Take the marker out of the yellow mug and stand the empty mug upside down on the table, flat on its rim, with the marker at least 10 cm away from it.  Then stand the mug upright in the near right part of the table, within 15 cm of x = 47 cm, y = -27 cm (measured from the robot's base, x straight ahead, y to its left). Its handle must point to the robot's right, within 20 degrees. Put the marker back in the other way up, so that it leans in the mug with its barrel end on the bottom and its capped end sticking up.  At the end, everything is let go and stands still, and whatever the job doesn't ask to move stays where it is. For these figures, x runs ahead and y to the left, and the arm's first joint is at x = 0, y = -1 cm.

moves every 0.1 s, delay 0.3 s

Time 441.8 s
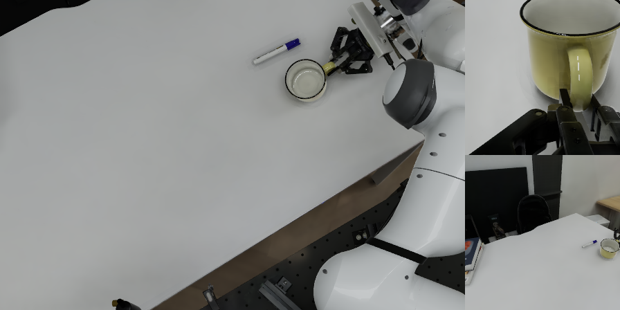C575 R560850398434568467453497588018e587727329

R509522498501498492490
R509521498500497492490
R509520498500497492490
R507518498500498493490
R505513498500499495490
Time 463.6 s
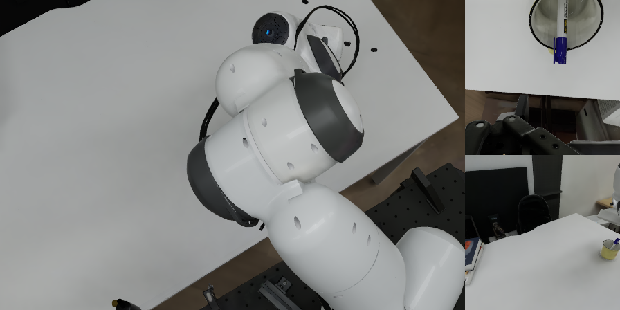C575 R552813393539587529440500580088e512674299

done
